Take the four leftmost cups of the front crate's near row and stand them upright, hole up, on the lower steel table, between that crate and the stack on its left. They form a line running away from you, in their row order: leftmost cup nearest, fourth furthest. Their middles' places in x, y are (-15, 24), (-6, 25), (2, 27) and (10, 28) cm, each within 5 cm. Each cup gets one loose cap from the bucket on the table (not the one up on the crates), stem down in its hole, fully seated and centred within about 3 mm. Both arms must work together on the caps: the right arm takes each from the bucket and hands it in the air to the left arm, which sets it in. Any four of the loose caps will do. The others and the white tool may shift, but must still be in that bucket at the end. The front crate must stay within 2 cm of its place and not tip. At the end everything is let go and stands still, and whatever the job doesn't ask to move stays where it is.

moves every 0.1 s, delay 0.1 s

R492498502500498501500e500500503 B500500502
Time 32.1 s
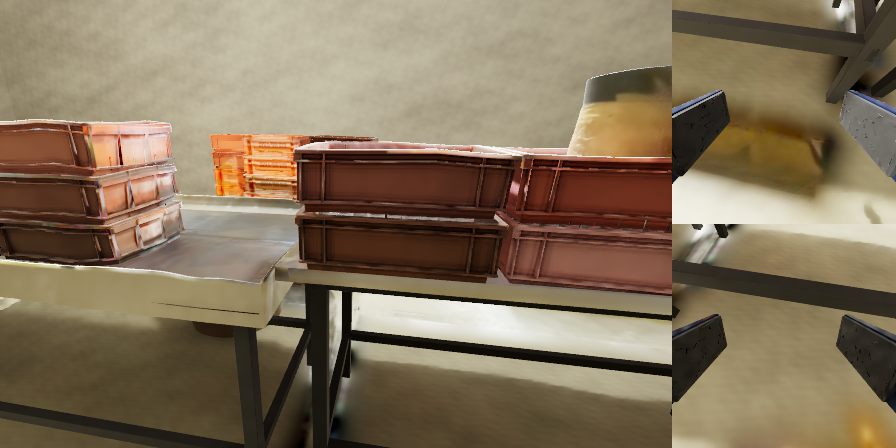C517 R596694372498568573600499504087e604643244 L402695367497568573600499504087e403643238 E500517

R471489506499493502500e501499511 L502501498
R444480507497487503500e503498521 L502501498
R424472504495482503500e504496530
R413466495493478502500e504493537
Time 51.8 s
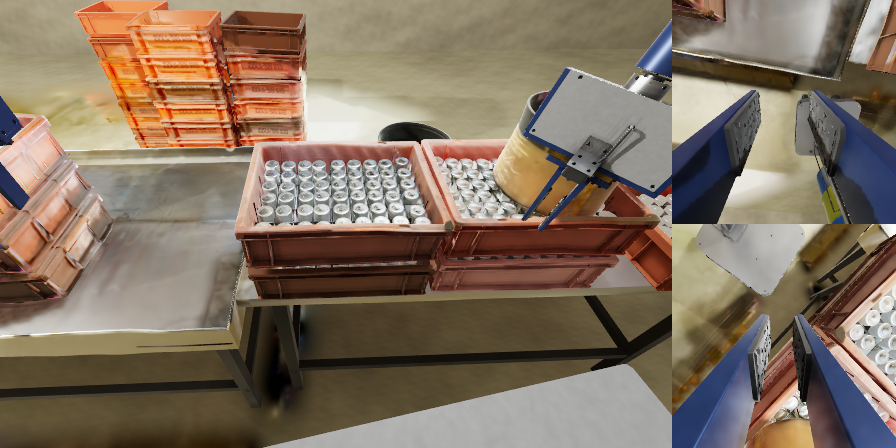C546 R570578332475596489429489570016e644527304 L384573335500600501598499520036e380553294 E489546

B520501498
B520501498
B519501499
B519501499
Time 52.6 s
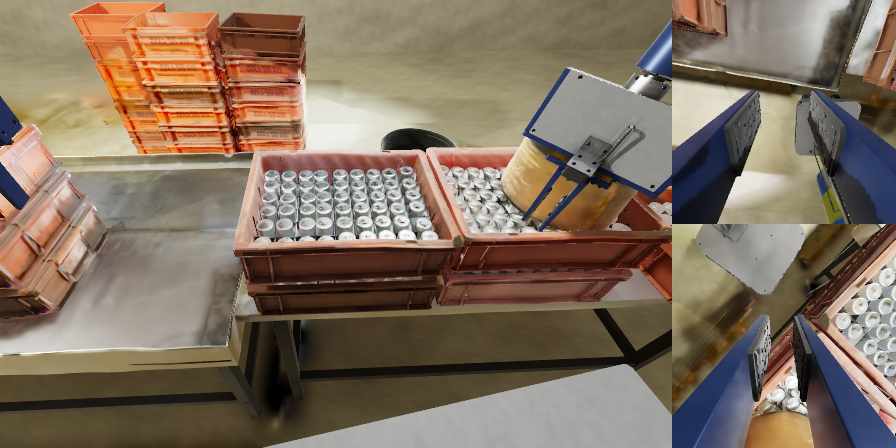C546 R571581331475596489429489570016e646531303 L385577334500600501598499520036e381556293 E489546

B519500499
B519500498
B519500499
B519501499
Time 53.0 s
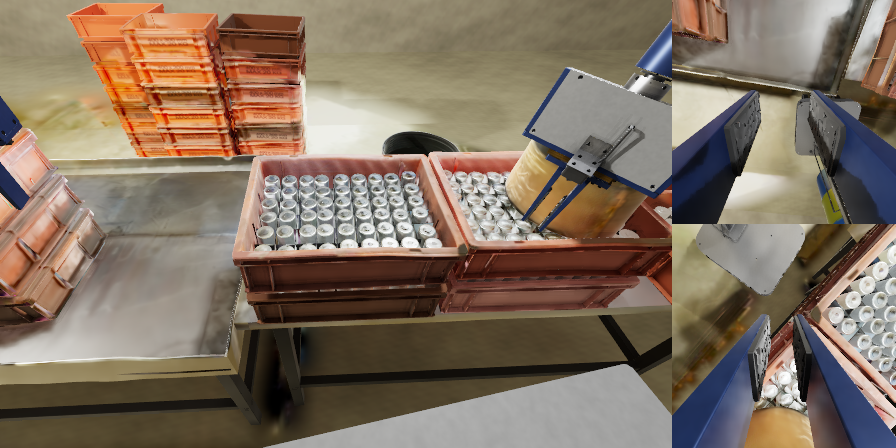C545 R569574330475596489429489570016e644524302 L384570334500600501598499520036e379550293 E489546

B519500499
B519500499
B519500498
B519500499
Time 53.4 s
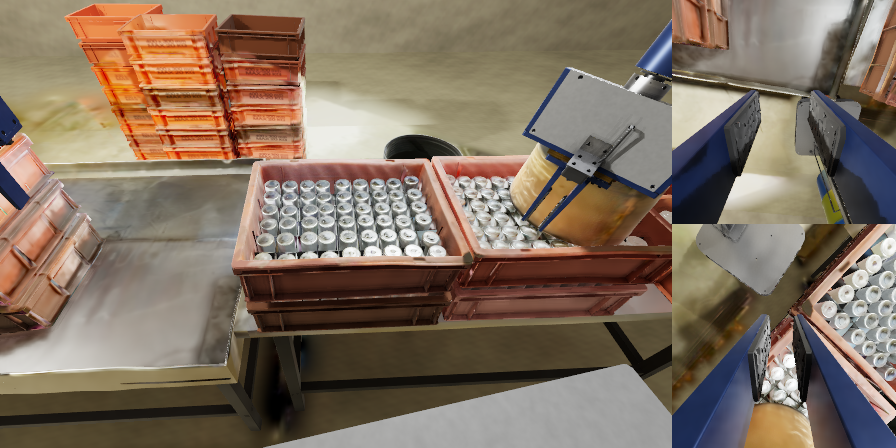C545 R569582331475596489429489570016e644532303 L383577333500600501598499520036e379557293 E489546

B519500499
B519500499
B520500499
B520500498
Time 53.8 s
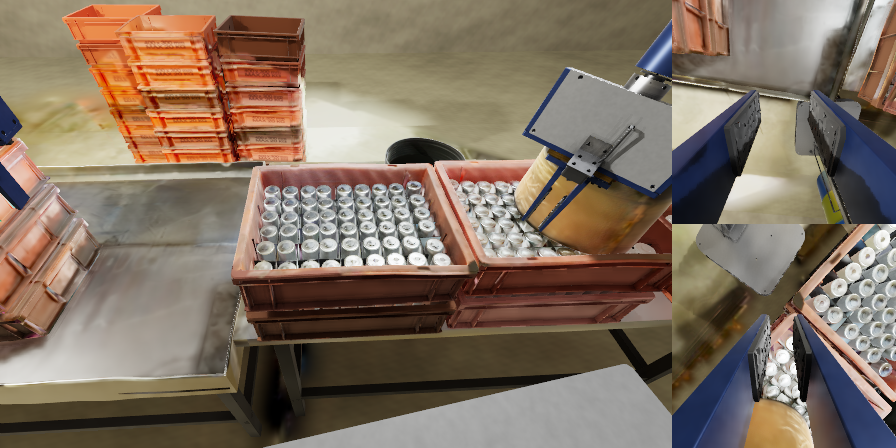C546 R572580331475596489429489569016e646530304 L386575333500600501598499521036e381555293 E489546

B520500498
B519500499
B519500499
B519500499
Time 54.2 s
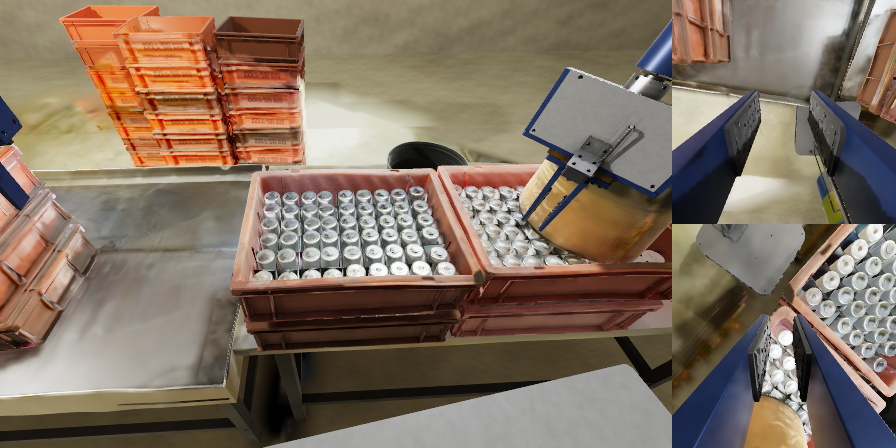C546 R570580331475596489429489570016e645530304 L384575334500600501598499521036e380555293 E489546

B519500499
B519500499
B519499499
B519499499
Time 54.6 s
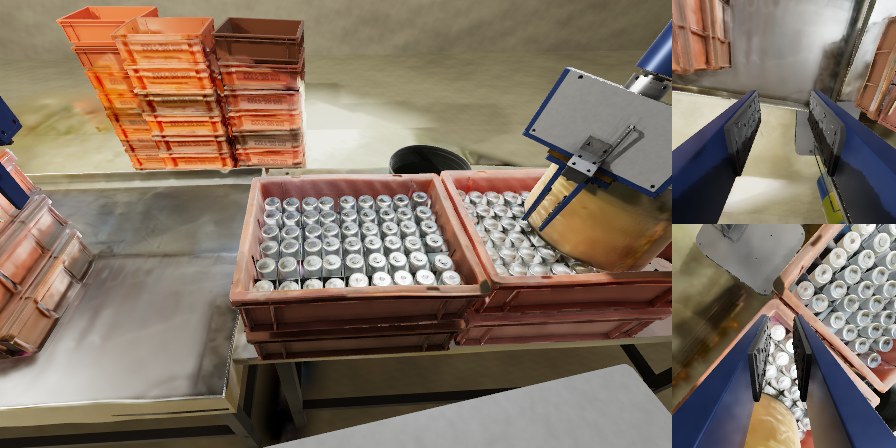C546 R571583334475596489429489569016e646533307 L385579336500600501598499521036e381559295 E489546

B519499499
B519500498
B519500499
B519500499
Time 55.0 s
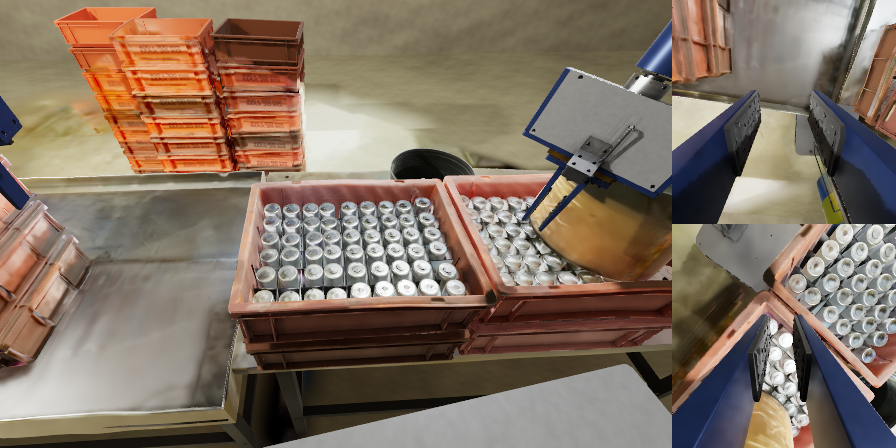C545 R573577331475596489429489569016e648527304 L387572333500600501598499521036e383552292 E489546

B519500499
B519500499
B519499499
B519499499
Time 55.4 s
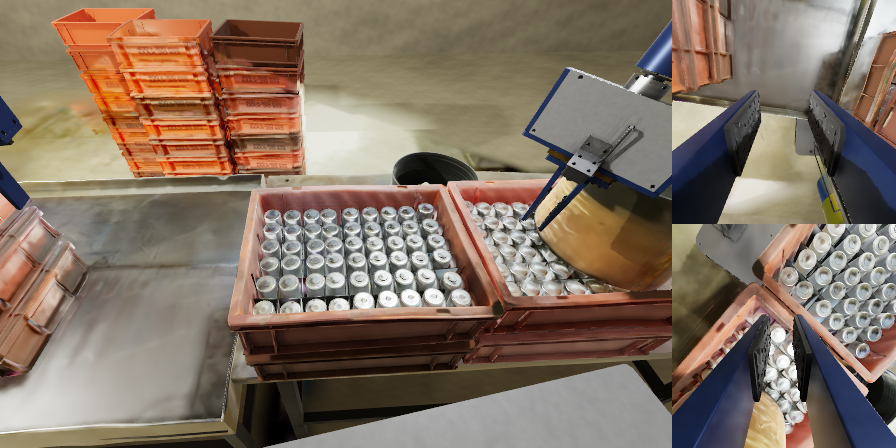C546 R570579334475596489429489570016e645529307 L384575337500600501598499520036e380555297 E489546

B520499498
B515499499
B510500499
hold
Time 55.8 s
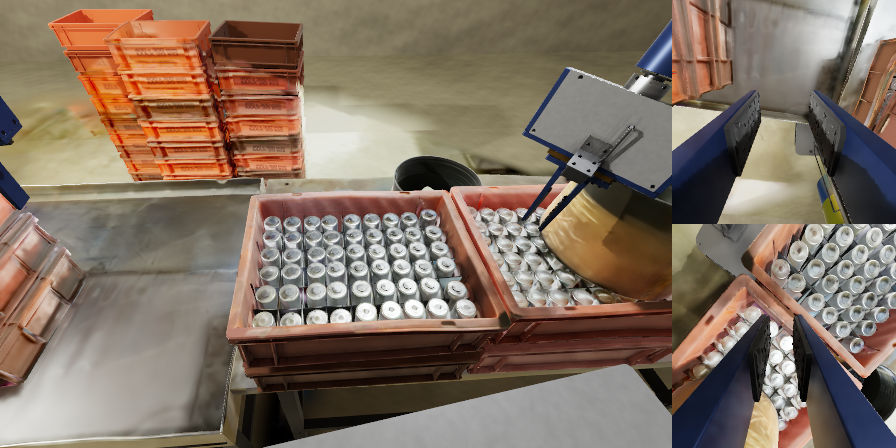C545 R568576327475596489429489570016e643526299 L382572330500600501598499520036e378552289 E489546

hold
hold
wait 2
L511505505500505501500e508503503
L543518518502520501500e523514508
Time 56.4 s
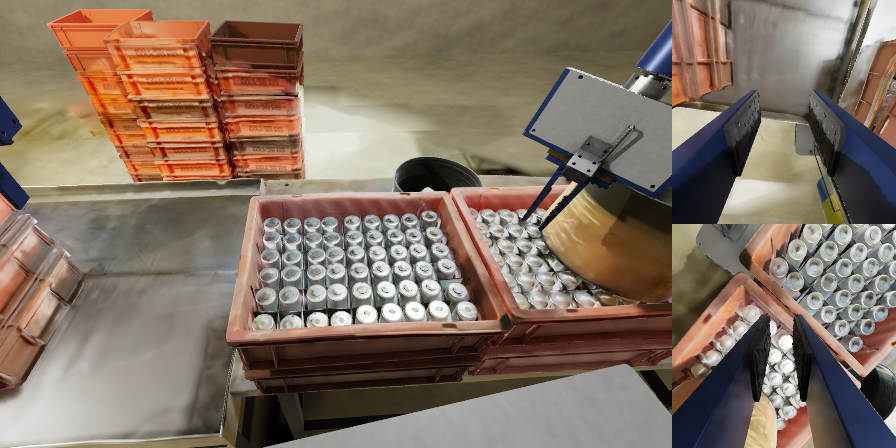C545 R570580330475596489429489570016e644530302 L385576333500600501598500519036e381557293 E489546

L588535528506538499500e541527511
L629545523508553496500e555536510
L663547504510563491500e568540505
L601526495505536493500e542524501
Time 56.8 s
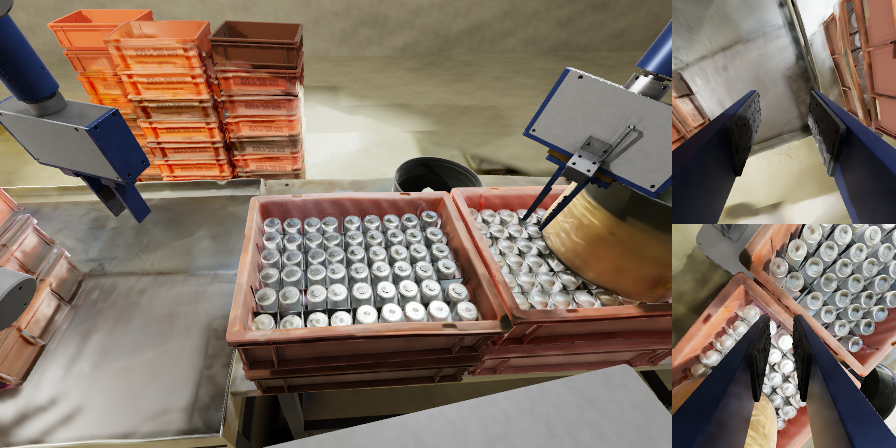C545 R570580330475596489429489570016e644530302 L428591342507599510590498456036e398567296 E489546

L606518477506537491500e543521496
L652513453512555484500e561527490
L601505462507535488500e541517492
L582495456506529488500e535512490
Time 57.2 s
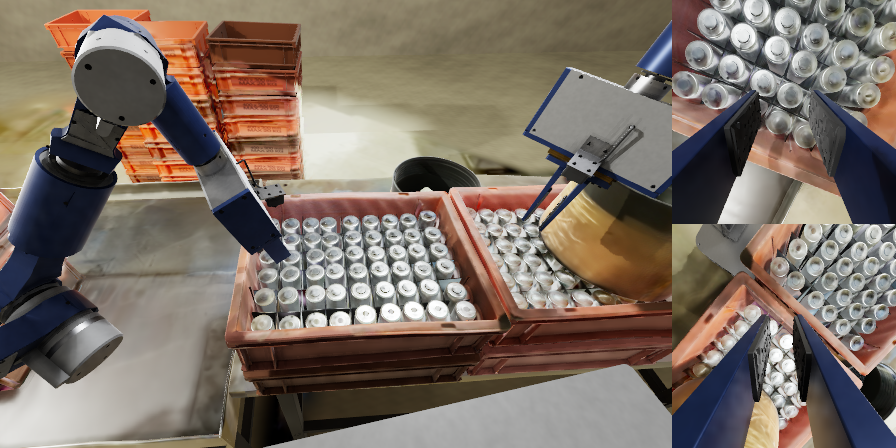C545 R570580330475596489430489570016e644530302 L480599331530595510543496410036e420578294 E489546

L594488443508535485500e541512487
L570486451505526488500e531507489
L524493481502509495500e511502496
L504499496
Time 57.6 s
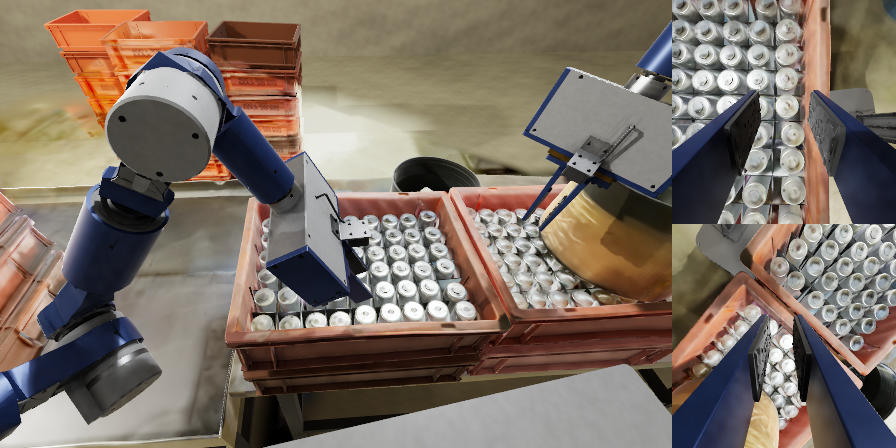C545 R570580330475596489429489570016e644530302 L509595312547588503507500400036e432582290 E489546

hold
hold
hold
L498517501e494512497
L495549499e483537489
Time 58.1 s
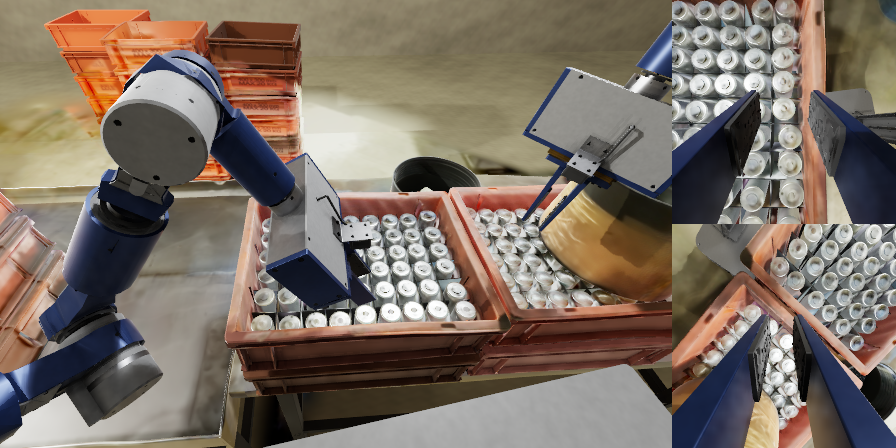C545 R570580330475596489429489570016e644530302 L509596312548587503506500400036e432584290 E489546

L494555494e481542485
L497528495e491521491
L499507499
hold
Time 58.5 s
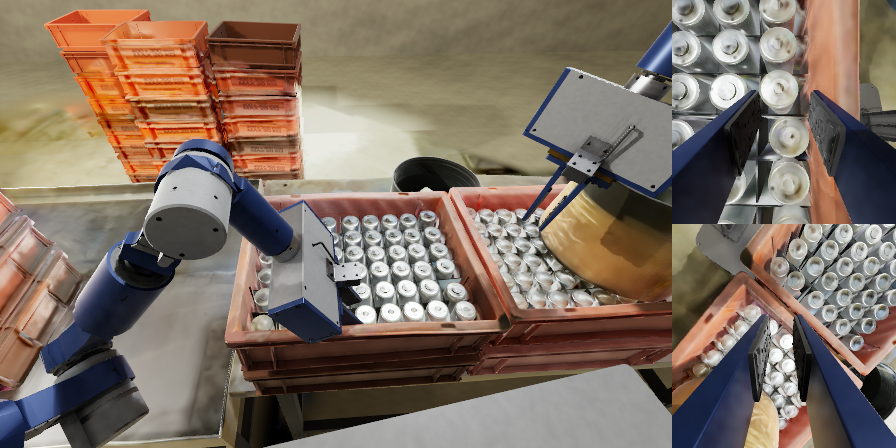C545 R570580330475596489429489570016e644530302 L507612311548588503506500400036e427595286 E489546

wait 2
L501499498
L503499497
L503499498
L501501499
L499503500e507507494
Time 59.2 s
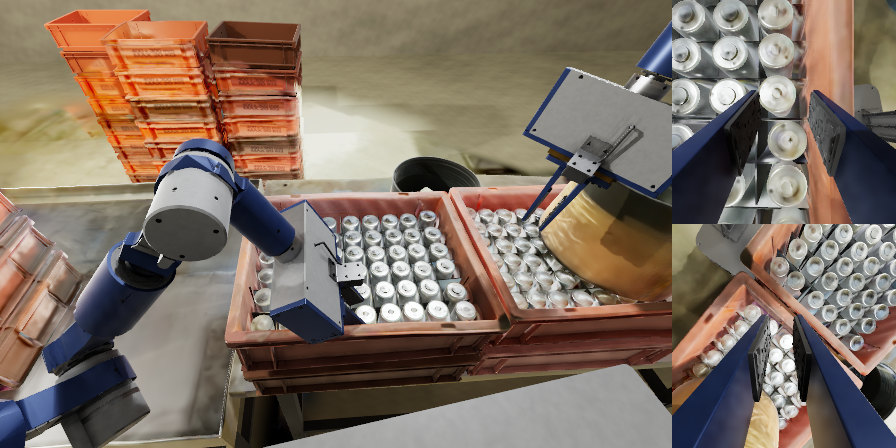C545 R570580330475596489429489570016e644530302 L508612310548588503506500400036e427595286 E489546

L499504501e509508493
L500504501
L500504500
L500502500
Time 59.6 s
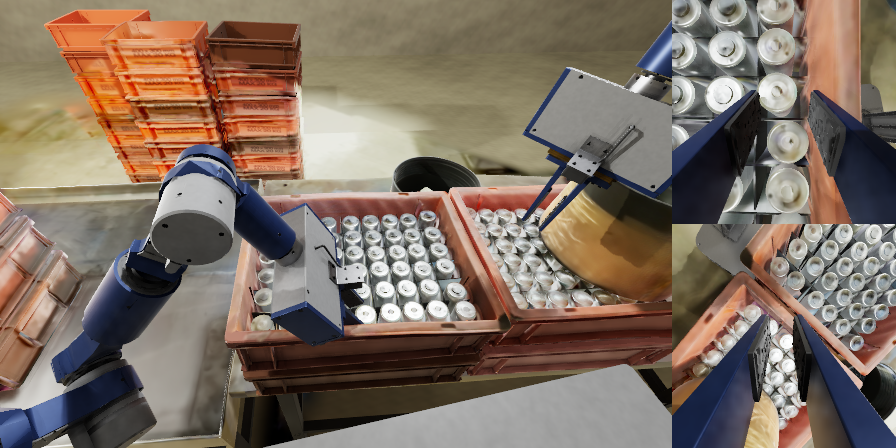C545 R570580330475596489429489570016e644530302 L508613310548588503506500400036e429597284 E489546

hold
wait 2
L498501499
L497502498
L497502498
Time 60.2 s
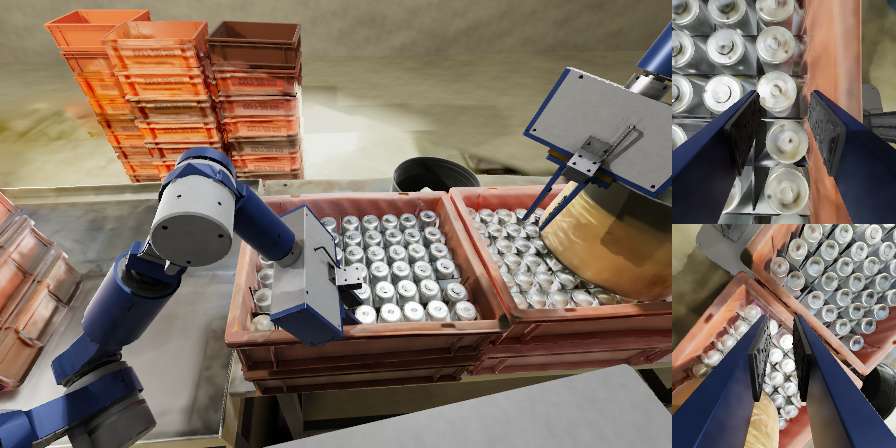C545 R570580330475596489429489570016e644530302 L507614310548587503506500400036e429598284 E489546

L496501498
L496501499e505506494
L496502499e506507493
L497501499
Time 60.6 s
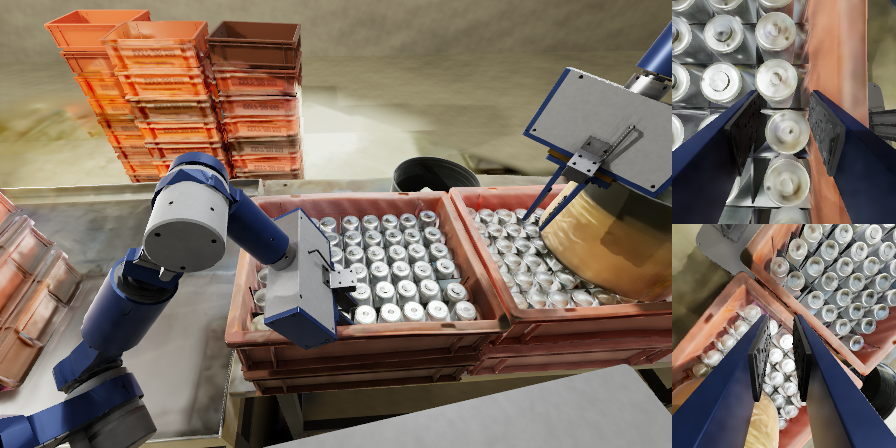C545 R570580330475596489429489570016e644530302 L505615310548588504507501400036e429600283 E489546

L496501499
L496501499
L496501499
L495502499e503505495
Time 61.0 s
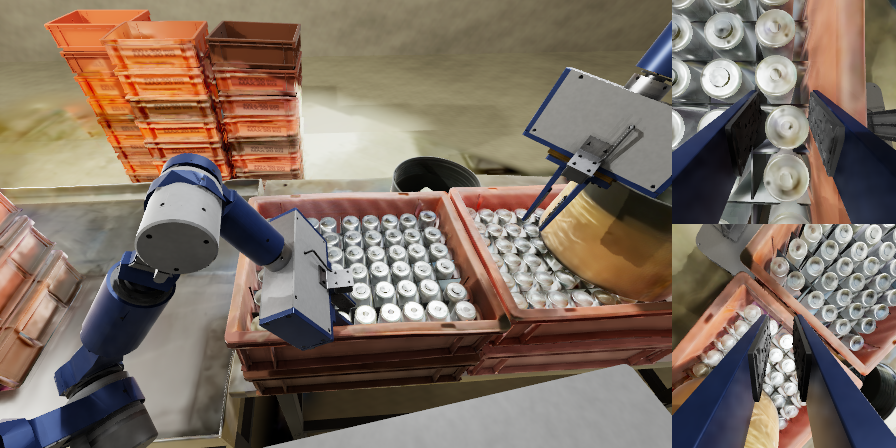C545 R570580330475596489429489570016e644530302 L504614310548587504506501400035e429601282 E489546

L495502499e504505494
L497501499
hold
hold
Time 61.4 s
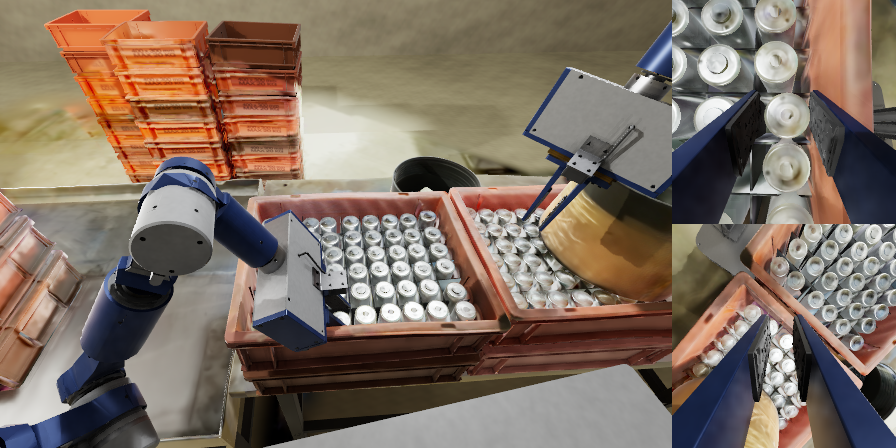C545 R570580330475596489429489570016e644530302 L502616310548588504507501400035e430602280 E489546

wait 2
L500500499500500500495
L500500500500500500495
L500500500500500500489
L500500500500500500489
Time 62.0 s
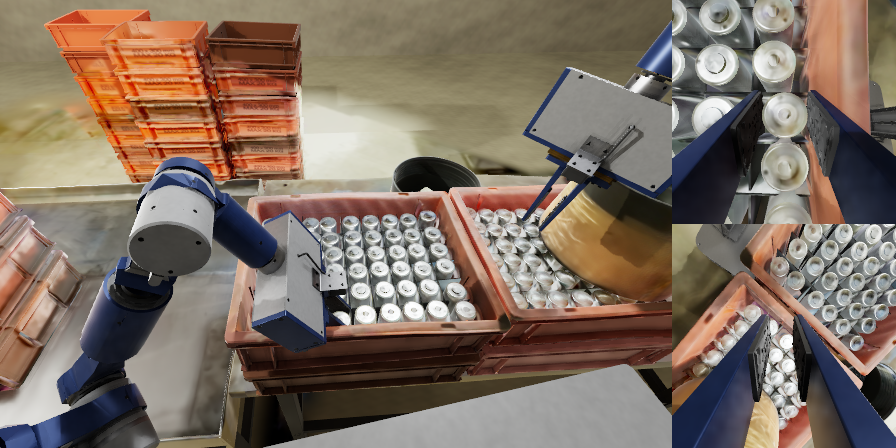C545 R570580330475596489429489570016e644530302 L502616310548588504507501400031e430602280 E489546

L500500500500500500489
L500500500500500500495
L500500500500500500495
L500500500500500500495
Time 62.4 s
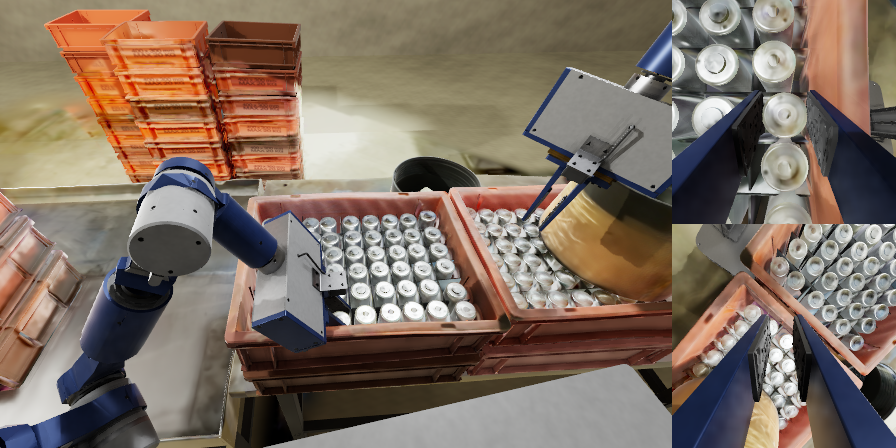C545 R570580330475596489429489570016e644530302 L502616310548588504507500400031e430602280 E489546

L500500500500500500505
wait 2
L500494500
L500488500
L500485501
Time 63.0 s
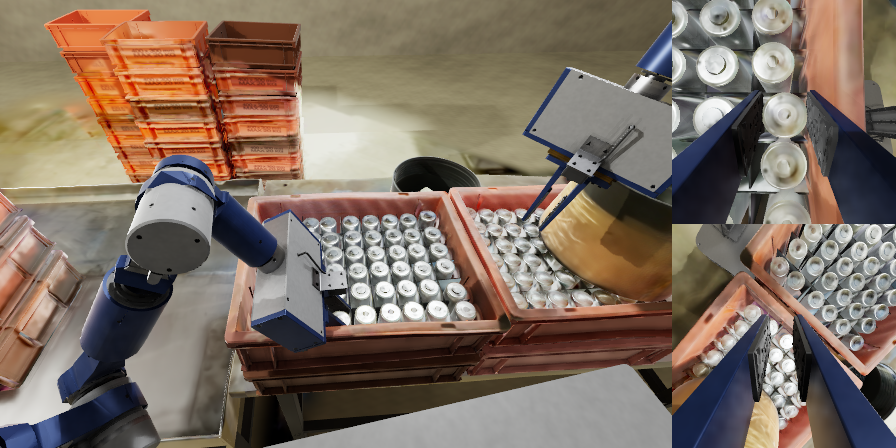C545 R570580330475596489429489570016e644530302 L502614309548588503506500400031e430602281 E489546

L500485500
L500485500
L500485500
L500486500
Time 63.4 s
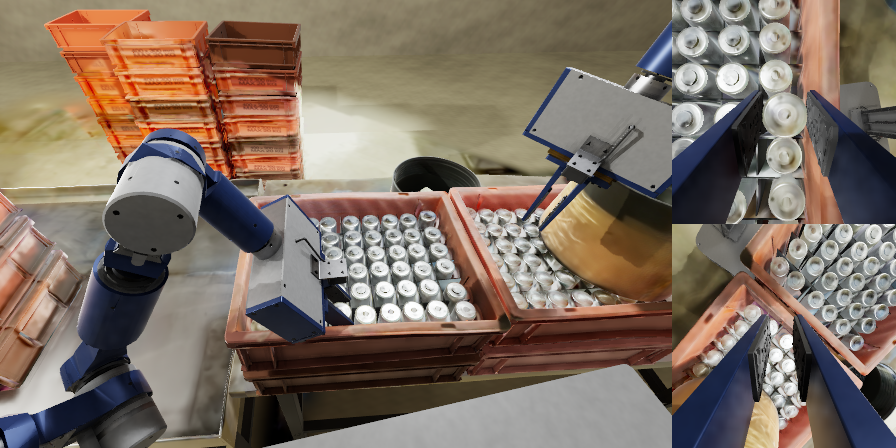C545 R570580330475596489429489570016e644530302 L502608309548588503506501400031e432598283 E489546

L501486500
L501490500
L500490500
L500487500
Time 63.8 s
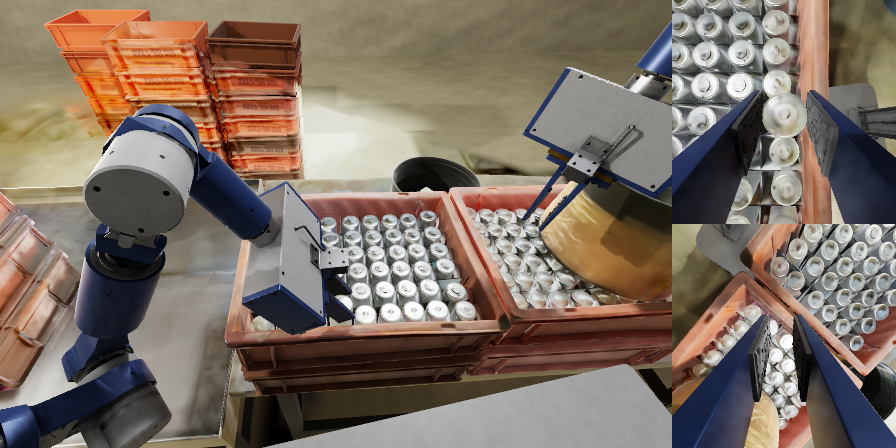C545 R570580330475596489429489570016e644530302 L503603309548588504506501400031e434594284 E489546

L500485500
L500486500
L500486500
L500486500
